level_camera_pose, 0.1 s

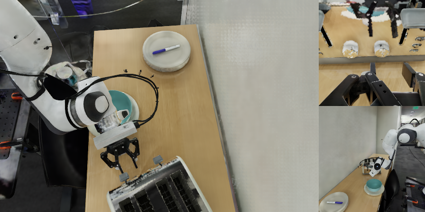R -112 865 189, 35 64 -68, -90 4 -43, 49. Camera 926, 0 89 45, 100 0 0
R472716297535564432410504457049

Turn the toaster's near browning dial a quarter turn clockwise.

R476718294530564429412490454049
